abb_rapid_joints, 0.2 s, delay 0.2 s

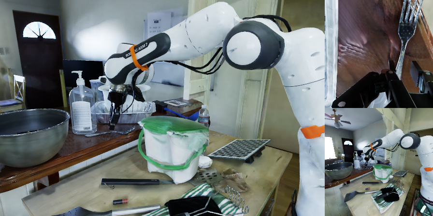R joints 28 26 -22 -92 18 130 -61, 725 134 199, 23 11 -97, -85 51 -14, 30. Camera 7 617 518, 64 -72 -27, -74 -67 2
MoveAbsJ [28.2,25.9,-22.3,-92.0,18.1,130.1,-61.0], vmax, fine, tool0;
g_MoveTo 30.2;

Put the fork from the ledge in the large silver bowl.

MoveAbsJ [27.6,29.6,-21.9,-88.7,19.5,128.3,-58.8], vmax, fine, tool0;
g_MoveTo 29.9;
